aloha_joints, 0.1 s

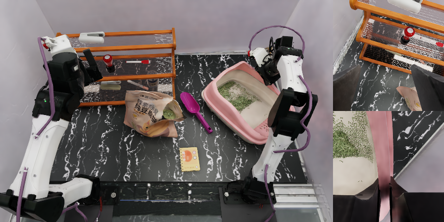R joints -15 121 110 -57 -7 -54, 467 -439 125, 40 1 -92, 60 -75 26, 11. L joints -11 66 83 -40 -26 -17, 332 305 356, 89 28 -35, 33 -94 10, 87. Camera -166 10 934, 51 1 -86, 0 -100 -1
[-0.194, 1.159, 1.447, -0.691, -0.462, -0.288, 1.00, -0.259, 2.111, 1.918, -0.991, -0.121, -0.934, 0.13]

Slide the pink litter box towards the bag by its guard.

[-0.194, 1.159, 1.447, -0.691, -0.462, -0.288, 1.00, -0.255, 2.118, 1.923, -0.981, -0.137, -0.932, 0.50]
